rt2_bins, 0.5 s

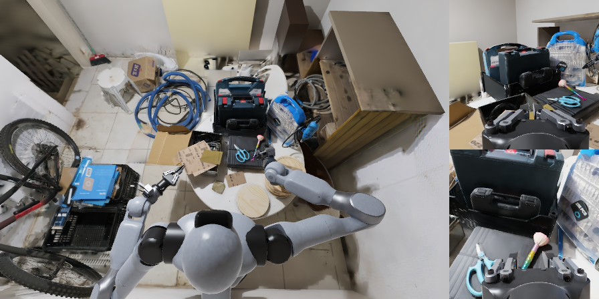R 510 -249 209, 74 4 -67, 15 -98 12, 40. L 368 196 247, 77 -60 -22, -62 -79 0, 8. Camera 26 -18 1247, 41 -1 -91, 1 -100 2

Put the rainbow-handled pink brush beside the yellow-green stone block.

0 154 128 103 138 174 71 140 128 128 128 128 128 128 232
